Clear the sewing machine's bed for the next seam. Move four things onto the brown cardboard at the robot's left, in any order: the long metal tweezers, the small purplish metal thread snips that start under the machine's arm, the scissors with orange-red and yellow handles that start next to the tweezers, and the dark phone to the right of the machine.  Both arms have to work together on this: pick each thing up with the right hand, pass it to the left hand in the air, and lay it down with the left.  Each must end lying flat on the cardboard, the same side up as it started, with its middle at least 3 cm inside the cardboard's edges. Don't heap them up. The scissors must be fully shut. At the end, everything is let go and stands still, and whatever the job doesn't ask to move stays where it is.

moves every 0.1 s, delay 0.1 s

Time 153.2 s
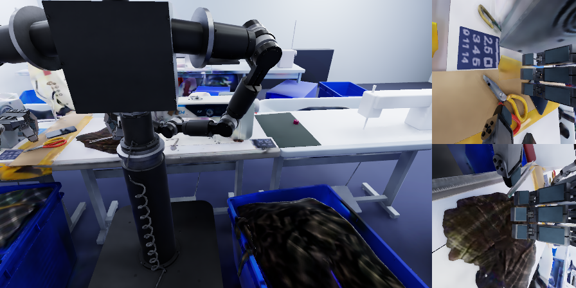C530 R377630503477597498548510413009e512599470 L270636510505600507431498572048e257548467

hold
hold
L509502495499501499500e500501498
L532505483497504496500e500505494
L557505469495506493500e500510489
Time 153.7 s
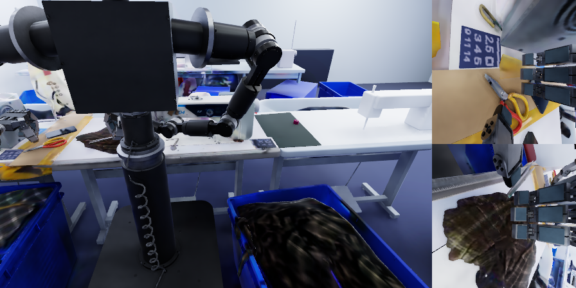C530 R377630503477597498548510413009e512599470 L273637508506600506432500573048e257548466

L576498461494508491500e500512484
L582485461496507489500e500513481
L576472467499505488500e500512479
L562464476501503490500e499509479
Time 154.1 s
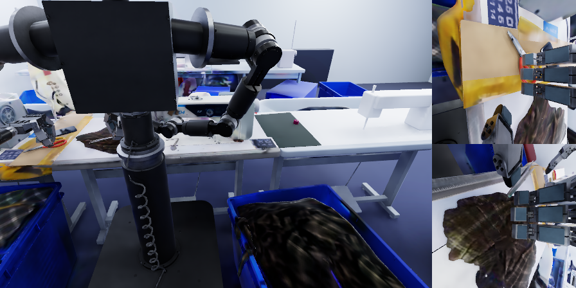C530 R377630503477597498548510413009e512599470 L304634494519598498441513579048e257553460

L543466486503502492500e499505482
L523477494502500495500e499503489
L509491497e500501496
L502499499
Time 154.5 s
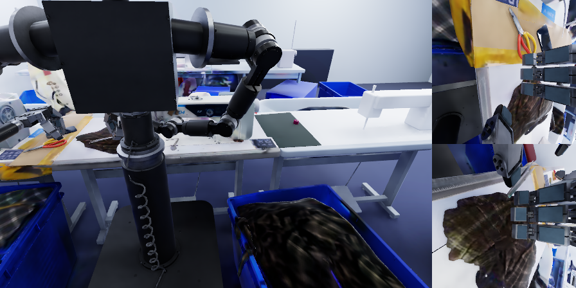C530 R377630503477597498548510413009e512599470 L320622489529596501444516581048e257555454

hold
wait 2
L507500501502501499500e502504497
L527502503506503496500e508518489
L549503504510505493500e516533478
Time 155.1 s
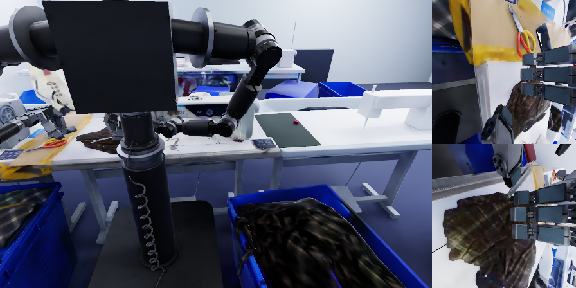C530 R377630503477597498548510413009e512599470 L323622490531595503444515582048e258558452

L563502505513505492500e524542466
L563500506514503494500e531544458
L556499505514501497500e535539454
L544502503511499501500e535531455
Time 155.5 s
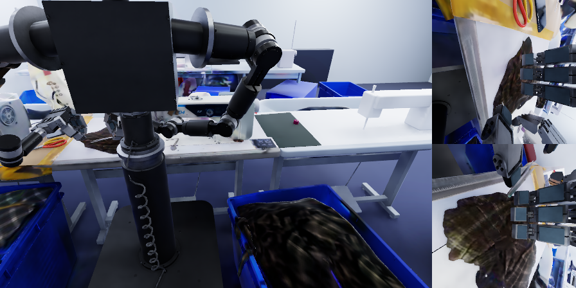C530 R377630503477597498548510413009e512599470 L348622492540590519450503587048e268574438

L529504501507498503500e529520464
L515503501505498502500e519511477
L506502500e508504490
hold
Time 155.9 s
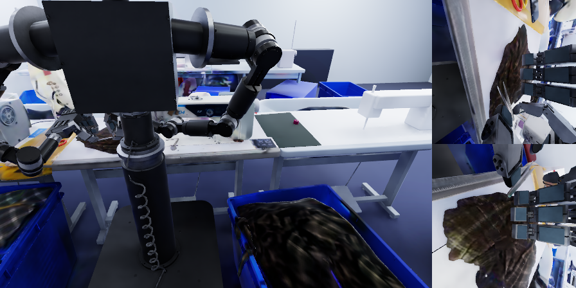C530 R377630503477597498548510413009e512599470 L359623493536589529449493586048e279583425

hold
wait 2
L505507503e506504500
L514521509501501501500e520514500
L516523511502501501500e524516500
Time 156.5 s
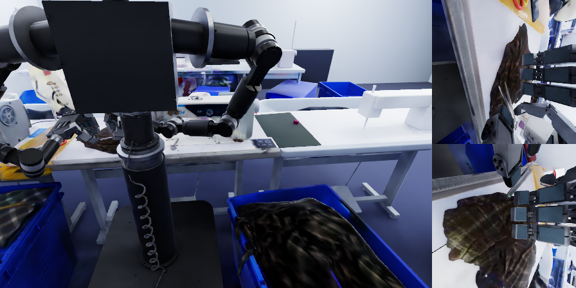C530 R377630503477597498548510413009e512599470 L361626494536588530449492586048e281584424

L509511506e514509500
L502502502
hold
hold
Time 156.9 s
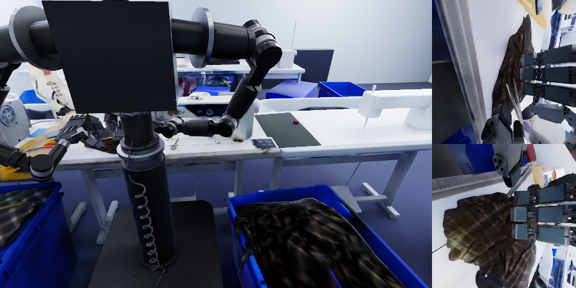C530 R377630503477597498548510413009e512599470 L364631496535588530450491586048e286587424

hold
L500499501500499500489
L499499502499499500489
hold
L499499501499500499489
L499499502499500500491
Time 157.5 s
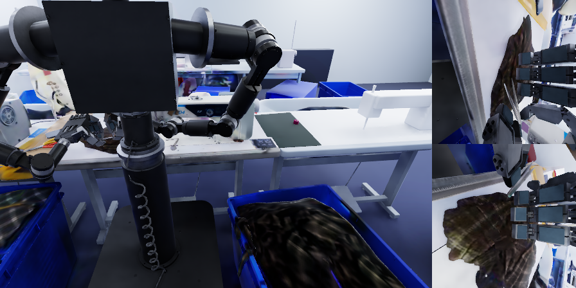C530 R377630503477597498548510413009e512599470 L364630496536588530449492586030e286587424

hold
L499500501500499500490
L499499502499499500492
hold
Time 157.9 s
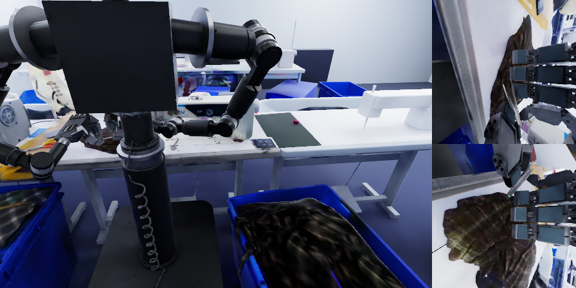C530 R377630503477597498548510413009e512599470 L363630497536589529449493586017e285587425

L499500501500500500493
L499500501500500500494
hold
hold
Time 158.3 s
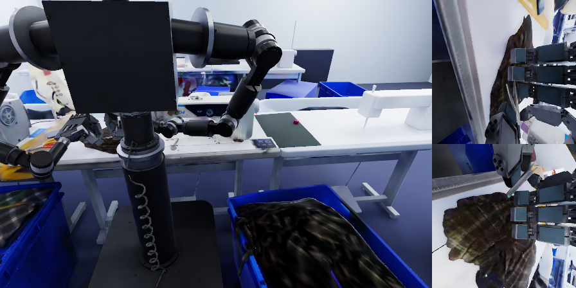C530 R377630503477597498548510413009e512599470 L363630497536589528449493586010e284587425

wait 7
L501500500500505500500
L502500500500510500500
L501500500501509500500
L500500500501504500500
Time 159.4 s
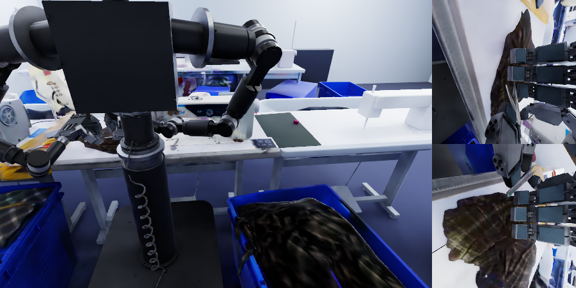C530 R377630503476597497548509413009e512599470 L363630498538589526457493590009e281585428

hold
hold
hold
R500500500500500500527
R500500500500500500527
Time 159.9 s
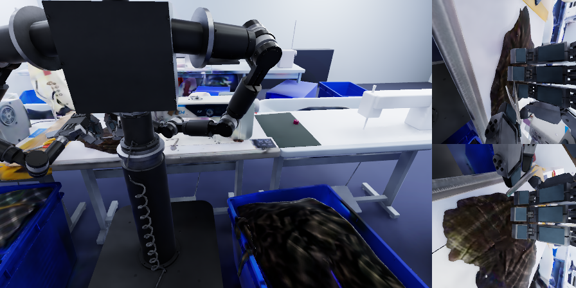C530 R377630503476597497548509413018e512599470 L363630498539588526457492590009e280585429

R500500500500500501516
R500500500500500500508
R501498501500500500506
R502498501
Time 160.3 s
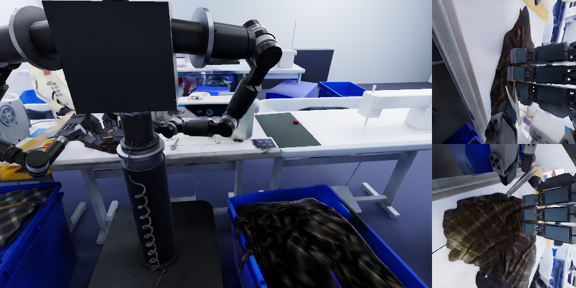C530 R377629503476597497548509413047e512599470 L363630498539588526457492590009e280585429

R504494502500500500516
R507491503500500500516
R510487505500500500530
R512485505500500500524
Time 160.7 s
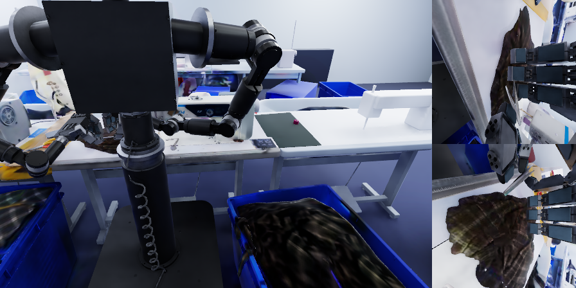C530 R379626504476597498548510413073e515600471 L363630498539588526457492590009e280585429

R511485505500500500532
R511486505499500500525
R506492503500500500508
R502500501
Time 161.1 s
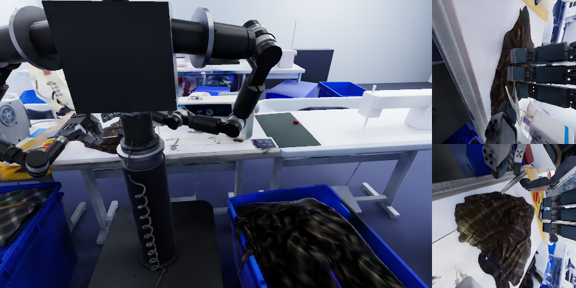C530 R384619506476597498548510413114e520601473 L363630498539588526457492590009e280584429

hold
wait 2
L482505498498497501500e493494498
L434516494494489505500e475480496
L382520489491481510500e458462497
